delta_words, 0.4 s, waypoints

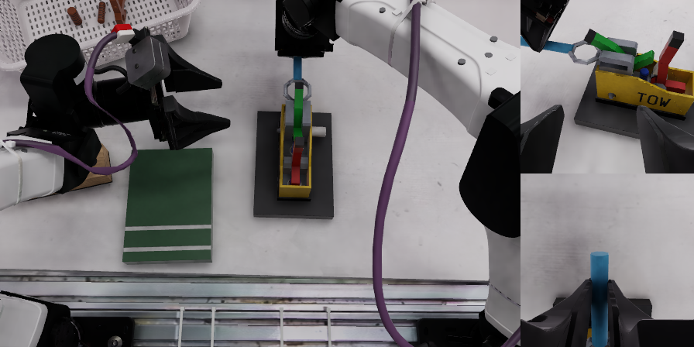R 54 582 431, 2 83 55, 100 0 -3, 13. L -63 538 312, 97 7 21, 21 0 -98, 60. Camera 690, -1 93 36, 100 1 0

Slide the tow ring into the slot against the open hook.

R up 3 near 1 cw 1 close 13 L right 0 close 1
